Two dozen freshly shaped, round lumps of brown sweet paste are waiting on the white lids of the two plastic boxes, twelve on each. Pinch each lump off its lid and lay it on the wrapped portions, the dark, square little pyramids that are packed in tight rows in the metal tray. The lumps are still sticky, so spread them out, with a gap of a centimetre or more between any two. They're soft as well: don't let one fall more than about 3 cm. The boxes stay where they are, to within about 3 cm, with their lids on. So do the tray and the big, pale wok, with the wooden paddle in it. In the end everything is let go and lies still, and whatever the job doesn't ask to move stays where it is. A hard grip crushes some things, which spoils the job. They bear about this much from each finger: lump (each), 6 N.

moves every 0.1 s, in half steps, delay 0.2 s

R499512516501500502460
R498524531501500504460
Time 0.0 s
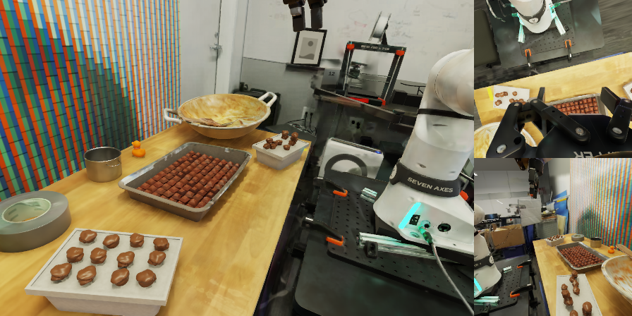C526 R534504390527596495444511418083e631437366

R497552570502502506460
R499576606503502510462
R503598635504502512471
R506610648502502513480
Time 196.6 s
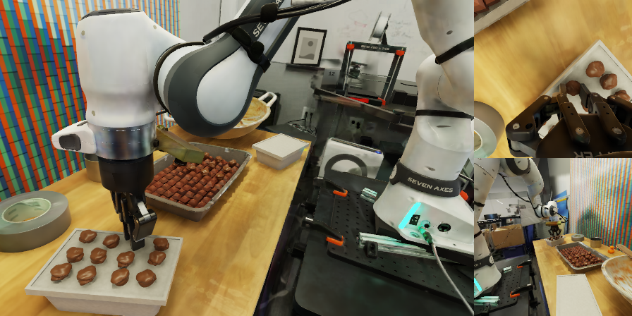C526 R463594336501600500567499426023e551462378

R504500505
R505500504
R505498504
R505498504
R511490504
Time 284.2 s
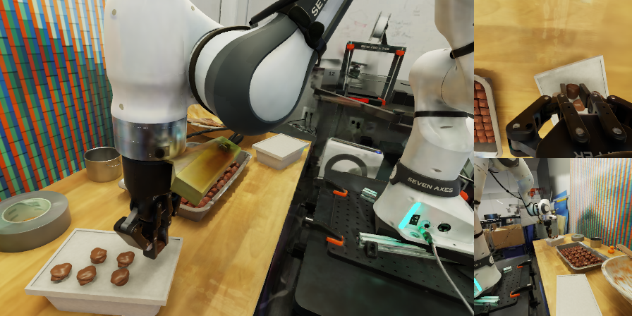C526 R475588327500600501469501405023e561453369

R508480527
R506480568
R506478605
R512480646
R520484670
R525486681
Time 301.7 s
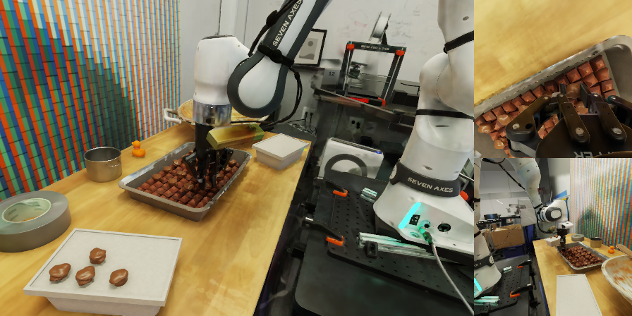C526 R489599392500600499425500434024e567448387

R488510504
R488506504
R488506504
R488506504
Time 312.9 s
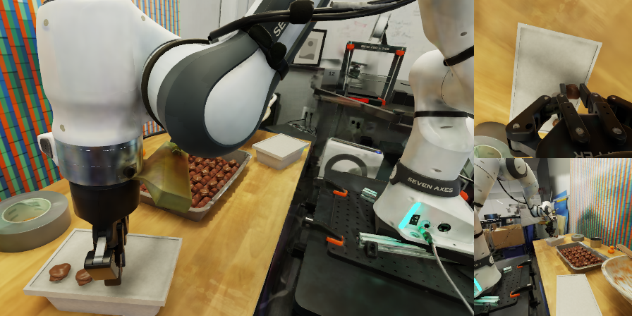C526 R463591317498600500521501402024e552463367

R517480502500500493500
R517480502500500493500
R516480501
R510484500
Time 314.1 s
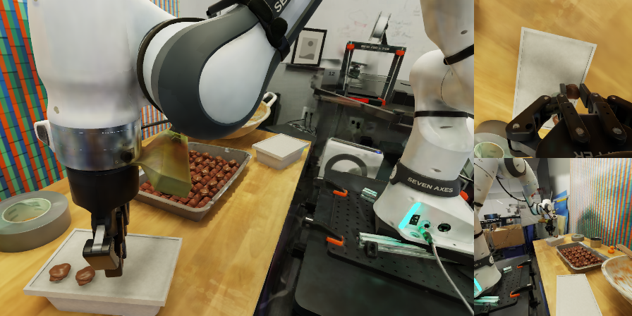C526 R464587317500600500521500402024e553461367

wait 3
R498492514
R497482530
R486482575
R479482616
R473486655
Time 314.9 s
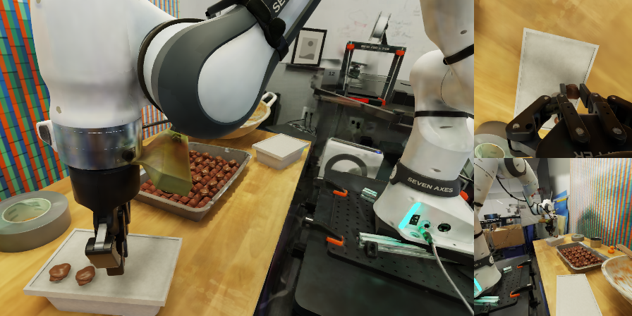C526 R463587319501600500521500402024e553461369

R472488676
R472492683
R472492683
R473492678
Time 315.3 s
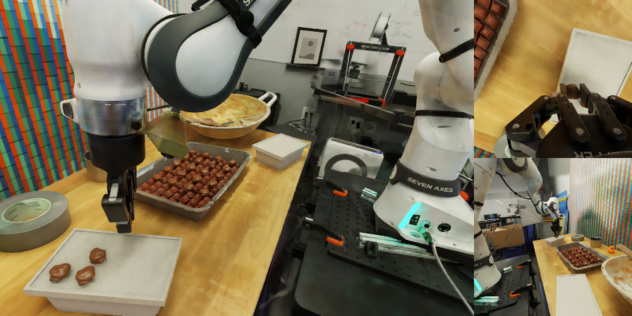C526 R459586341502600500520499402024e554459377

R470492674
R470502670
R466510668
R458540641
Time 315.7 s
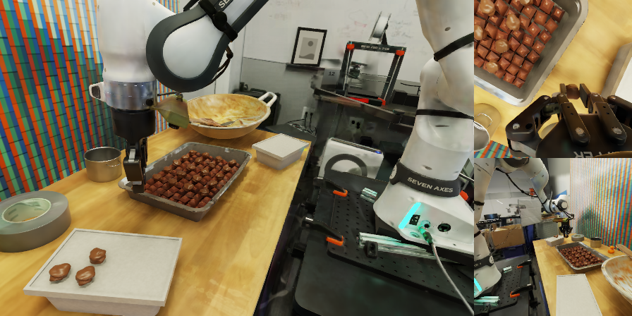C526 R455586370502600500520499402024e554459386

R452570613
R453590565
R460600530
R470582507
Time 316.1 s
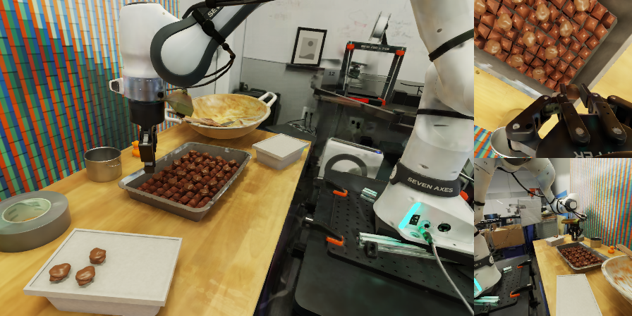C526 R453590392502600500520499402024e553461394

R478560501
R481532504505498504500
R479514508506498505500
R477504510506498505500
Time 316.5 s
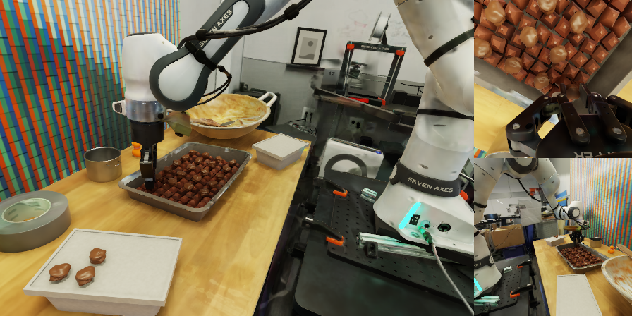C526 R453602393502600497520497402024e548468396

R477504510506498505500
R480504510506498505500
R480504510508498504500
R483504508507498502500
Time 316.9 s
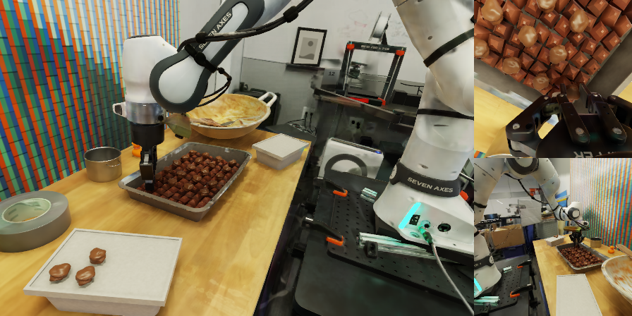C526 R452602393502600497520497402024e548469396

R486506505
R491506502
R497504502
hold
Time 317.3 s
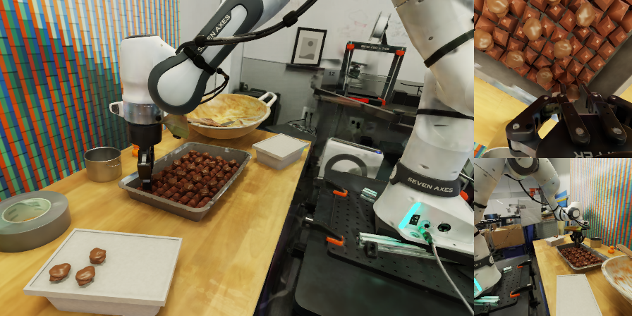C526 R450602394500600500522500402024e547469395

hold
hold
hold
hold
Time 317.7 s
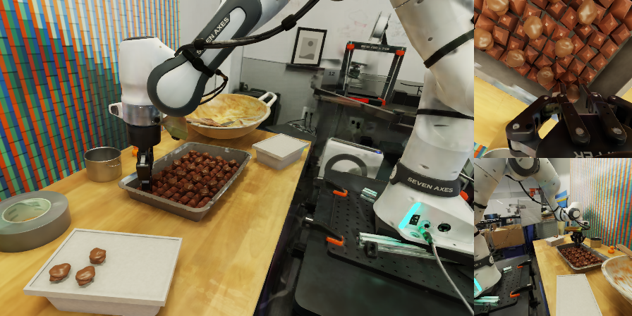C526 R450603395500600500521500402024e547470395

R502498499500500500514
R502498499500500500514
R502498499500500500512
hold
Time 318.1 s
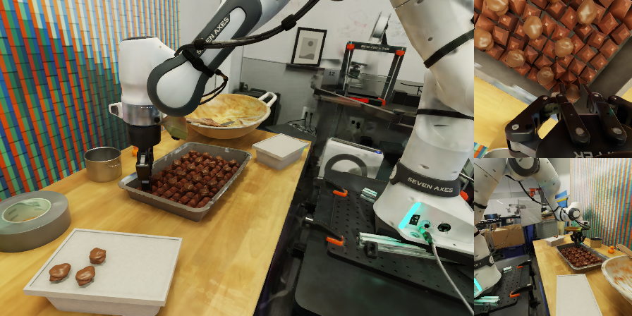C526 R450603395500600500521500402030e547470395

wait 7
R507480500
R513460498
R512420479
R513384460
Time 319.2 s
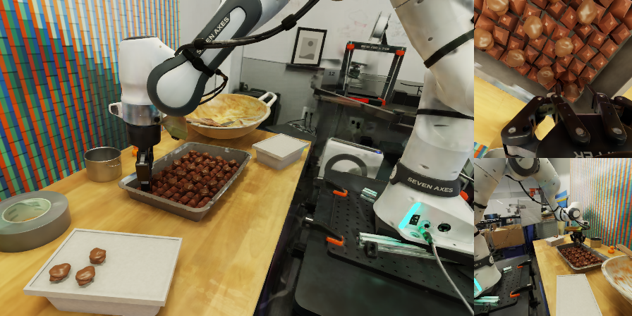C526 R449602395500600501521501402038e547469395

R509388411
R503404370
R504444335498500494500
R504476318498500494500
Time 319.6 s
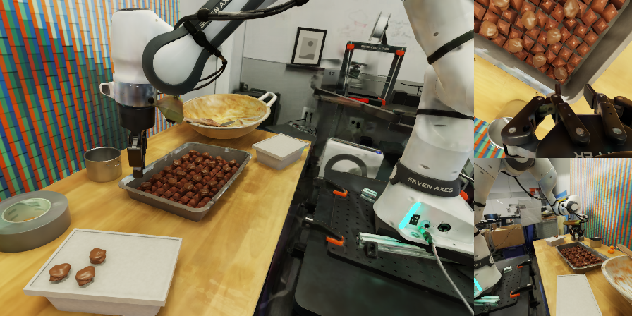C526 R447589388497600501521502402038e550464392

R498496317498502494500
R493504323498502494500
R485506329498502494500
R477510332500502493500
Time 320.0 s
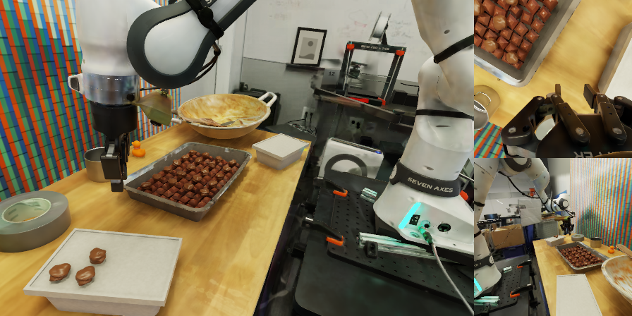C526 R446583360497600501521501402038e551462382

R475512346500502493500
R473514360501502494500
R475514386
R477514410
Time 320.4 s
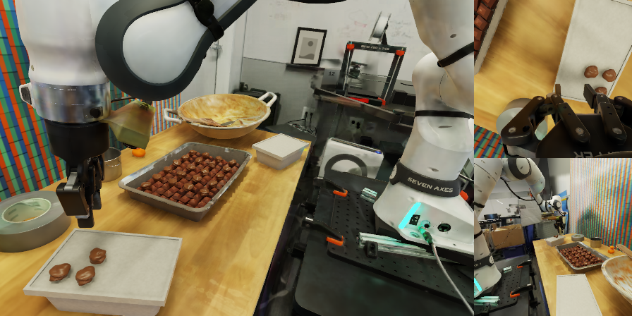C526 R445582333498600500521500402038e548466372

R481512442
R482512463
R486510485501500494500
R490510497501500494500
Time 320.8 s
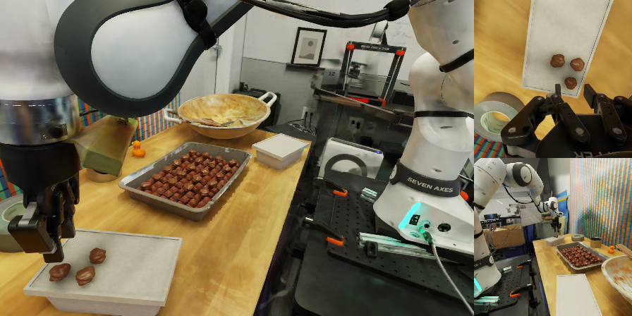C526 R443583318497600500521500402038e545471366

R494510502501500494500
R497508502501500494500
R500508503501500494500
R500508503501500494500
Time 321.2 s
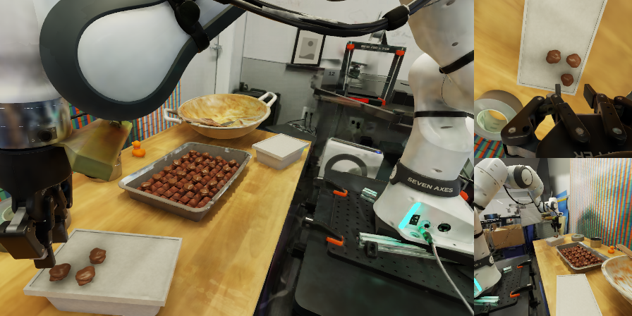C526 R442583317497600500521500402038e544473365

R498508501
R499506498
R499504498
hold
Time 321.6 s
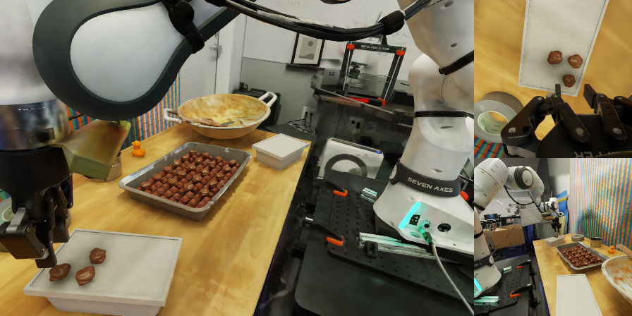C526 R442584317499600500520500402038e544474365

hold
hold
hold
hold
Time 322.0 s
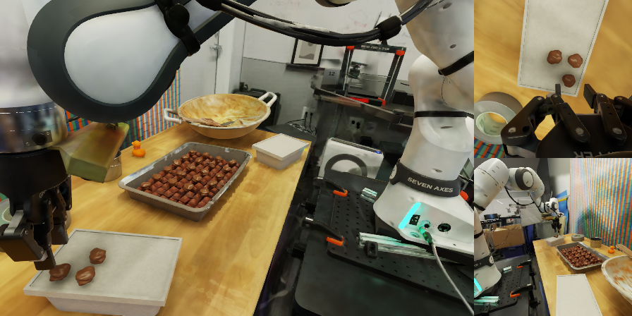C526 R442584317500600500520500402038e543475365

hold
R498510497
R492520496
R492536496
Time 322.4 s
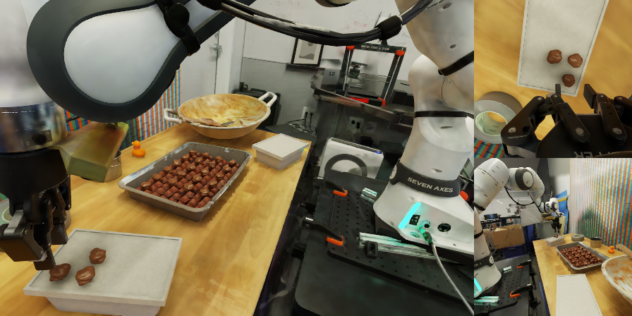C526 R442584317500600500521500402038e543475365

R492546496
R493548498
R490544497
R488532497
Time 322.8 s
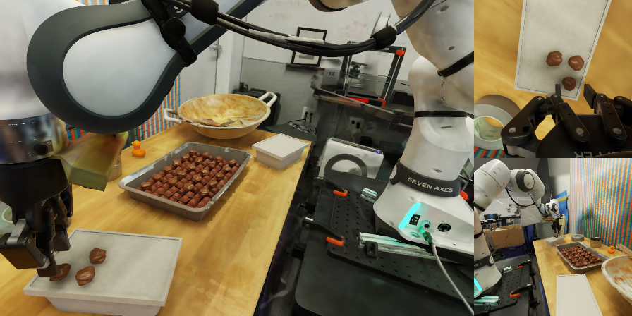C526 R442588317502600500520500402038e542477365

R485522496
R489512498502500506500
R494508502502500506500
R494504502502500506485
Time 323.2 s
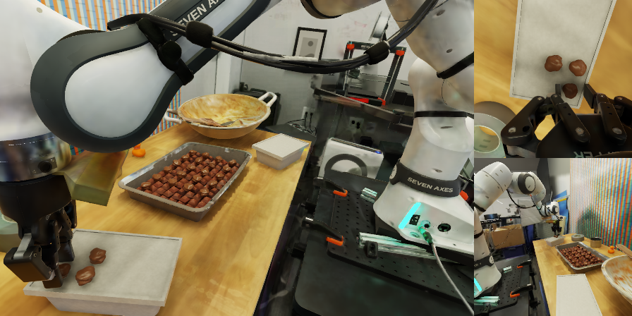C526 R443593317503600500520499402038e541480364

R494504505500500507485
R494504505500500507487
R494504505502500506500
R495506504502500506500
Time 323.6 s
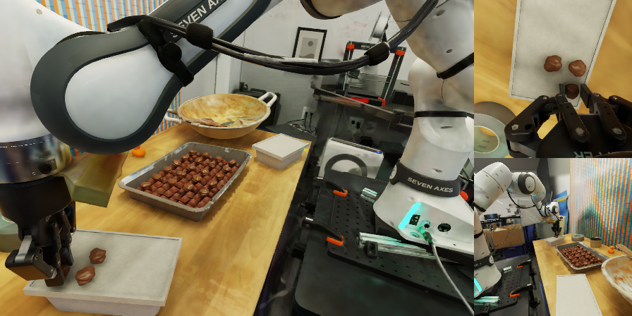C526 R443593316503600500520499402025e541480364

R495506504502500506500
R496506505
R500504503
R502502503
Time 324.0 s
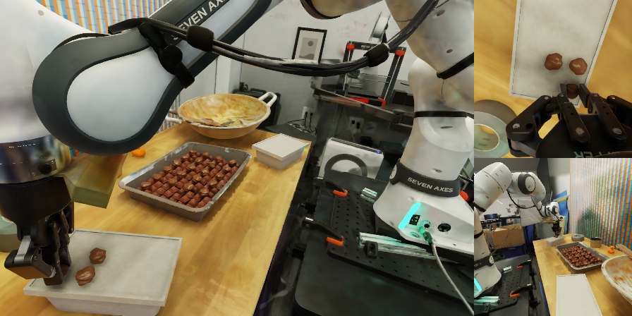C526 R442593317502600500521499402023e541480364

R502500503
R504496505
R509488506
R516480508
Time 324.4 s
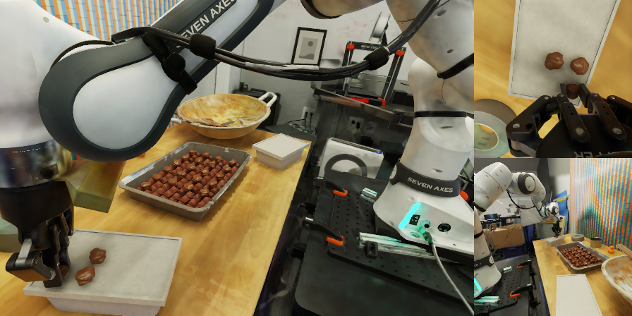C526 R442594317500600500521500402023e541480364

R515468506
R512460503
R503460500
R496466498
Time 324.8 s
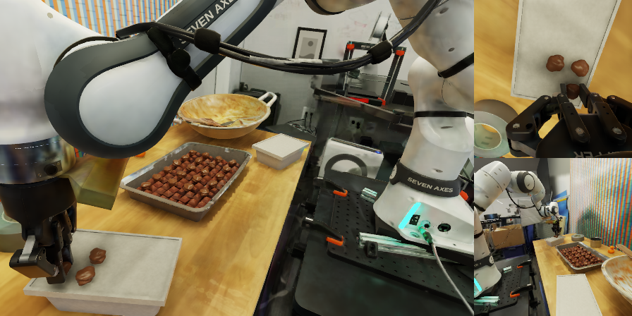C526 R443593317500600501521501402023e542478364

R499476498
R503486498
R504490499
R504492499
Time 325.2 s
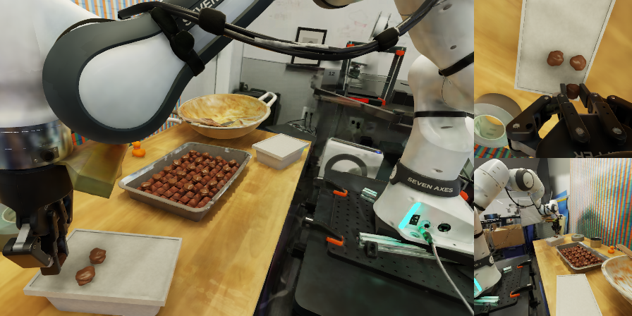C526 R442589317498600501521501402023e543476364

R504492499
R503492498
R502492496
R501494494
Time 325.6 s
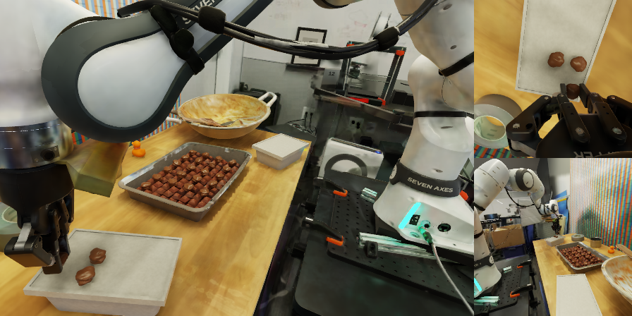C526 R442588318499600501521502402023e543476364

R500498493
R501500494
R499504496
R500504497
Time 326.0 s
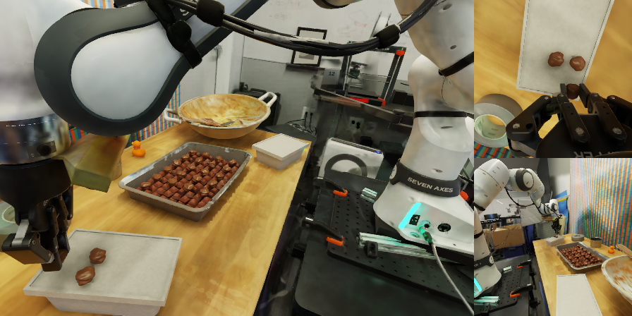C526 R442587317500600501521502402023e543476364

R499504498
R499506498
R499506498
R499506498
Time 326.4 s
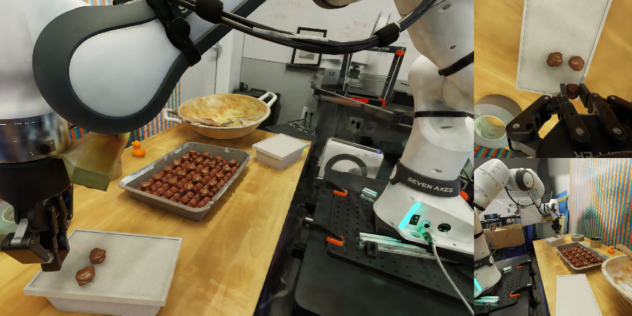C526 R442587317500600501520501402023e543476364

R499504498
hold
hold
hold
hold
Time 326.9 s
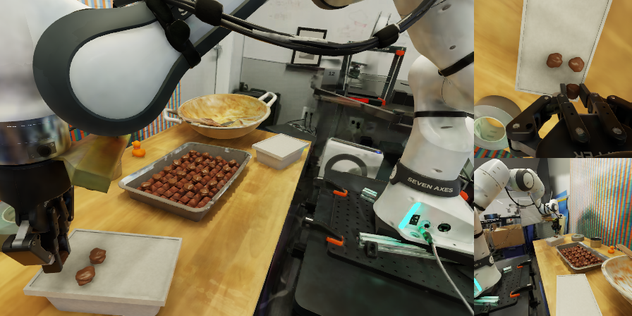C526 R442587317501600501520501402023e543476365

R502490513
R509482528
R518482571
R530482610
R547484650
R561484672
R572486681
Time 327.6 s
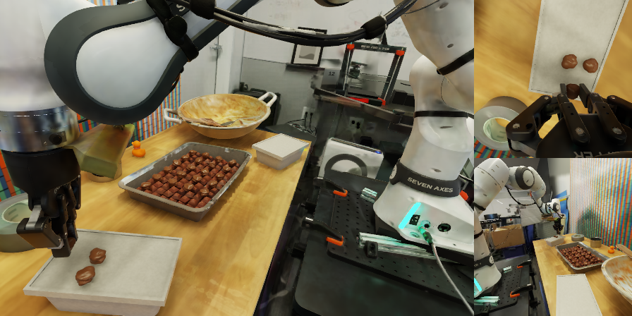C526 R442587326501600500520500402023e543474369

R580484680
R582484676
R582484673
R581496669
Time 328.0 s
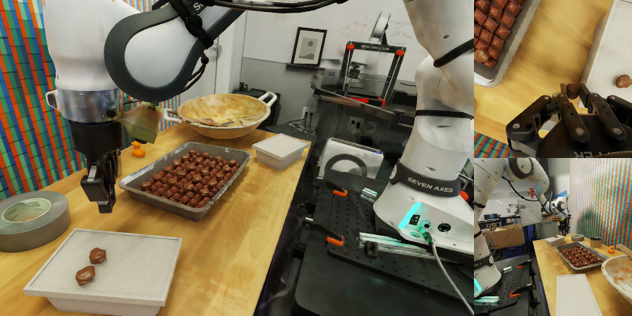C526 R447587353502600500520499402023e548466380

R579508666
R563536638
R549560609
R534572562
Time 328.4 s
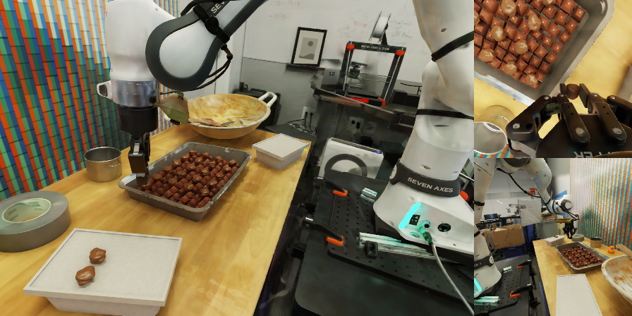C526 R455588379502600499520499402023e554460389

R522578529
R518564507
R518548501
R515526504504496505500
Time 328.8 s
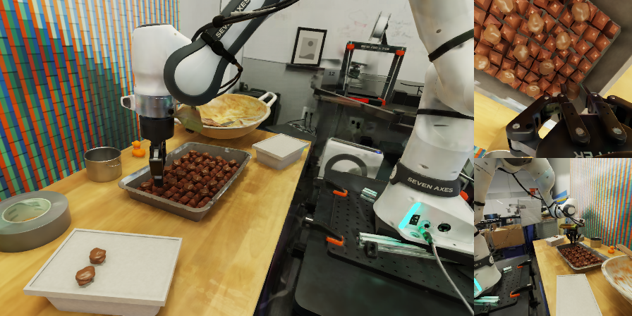C526 R459598390502600499519498402023e553461394

R510510507506496505500
R509500508506496505500
R507498510506496505500
R508498511505496504500
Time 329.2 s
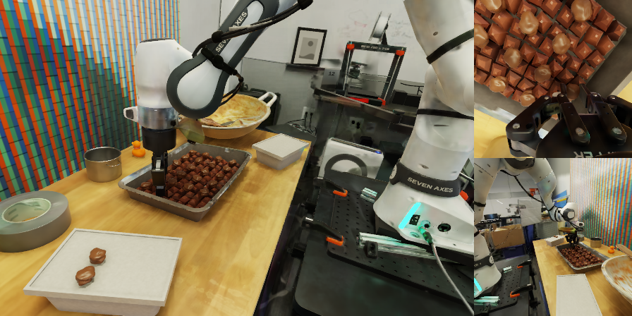C526 R460603389502600497519497402023e551464394

R510498510507496502500
R512498509507498502500
R509496506
R509494506
